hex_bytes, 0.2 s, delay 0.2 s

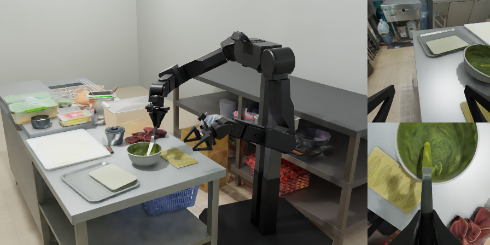R -128 655 1756, -6 97 -23, -95 2 32, 15. L 29 651 1521, -87 36 -34, -36 2 93, 99. Camera 800, 0 34 94, 100 0 0

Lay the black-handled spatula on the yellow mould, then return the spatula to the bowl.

7FF7E8807800800800FFF80080080080080080002B
